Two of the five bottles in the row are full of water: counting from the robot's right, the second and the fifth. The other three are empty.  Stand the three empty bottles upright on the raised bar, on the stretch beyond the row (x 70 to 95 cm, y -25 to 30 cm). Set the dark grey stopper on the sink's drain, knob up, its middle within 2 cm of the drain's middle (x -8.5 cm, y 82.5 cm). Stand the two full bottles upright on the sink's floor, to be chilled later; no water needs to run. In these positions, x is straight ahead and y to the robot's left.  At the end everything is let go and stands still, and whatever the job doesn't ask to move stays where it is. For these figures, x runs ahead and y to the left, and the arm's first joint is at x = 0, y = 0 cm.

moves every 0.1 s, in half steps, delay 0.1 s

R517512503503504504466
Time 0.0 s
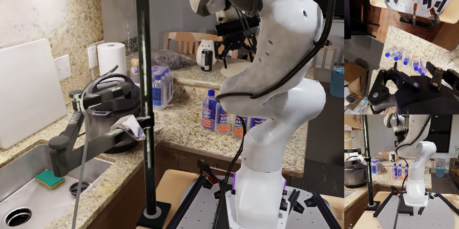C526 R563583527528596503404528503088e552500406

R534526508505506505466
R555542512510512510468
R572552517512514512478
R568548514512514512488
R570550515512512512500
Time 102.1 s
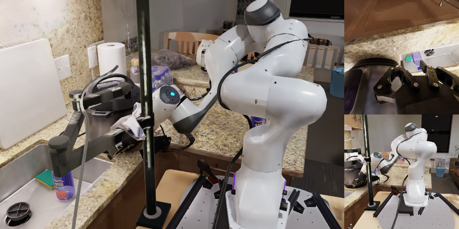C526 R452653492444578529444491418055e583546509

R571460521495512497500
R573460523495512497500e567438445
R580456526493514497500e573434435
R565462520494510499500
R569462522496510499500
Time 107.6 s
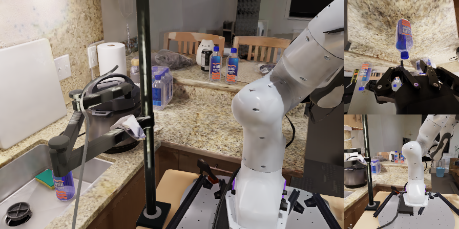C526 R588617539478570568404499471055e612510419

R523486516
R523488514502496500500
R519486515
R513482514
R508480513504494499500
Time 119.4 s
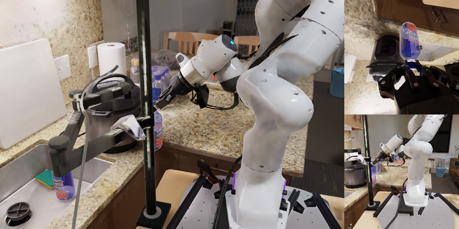C526 R481613501429569513483501401028e601509467

R433494458498490498490
R422492453498488500490
R437494465498492500490
R433496466496494501490
R429498468496494501490
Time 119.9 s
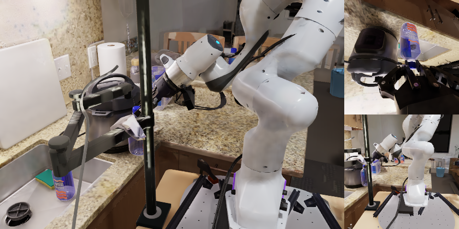C526 R470613493428569507492502400028e595509473

R418500466496494501490
R432498474
R426498475496496501490e446506537
R422500476e440508540
R412504476496498501490
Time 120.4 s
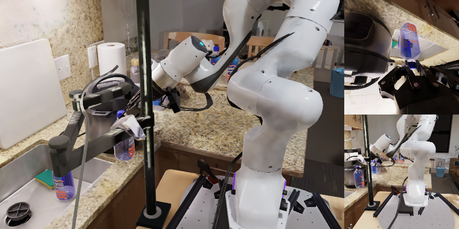C526 R457614486428570502499502400028e584510480

R427502481
R424504484496498501490
R420506486
R412510488496500501490e435528545
R427506491e452526537
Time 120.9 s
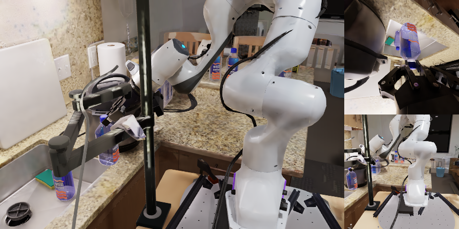C526 R442616481429570500502502400028e573512487

R424512488
R424520488
R416530485
R430522487
R432534484
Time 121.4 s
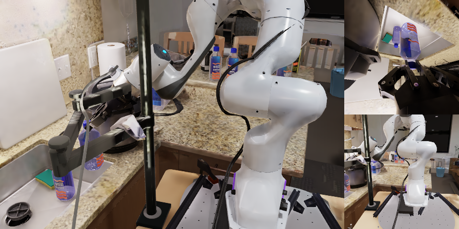C526 R430620479429570500502502400028e563517493

R434544486
R436552485
R444568484
R452578482496502503490
R463576485497502505490
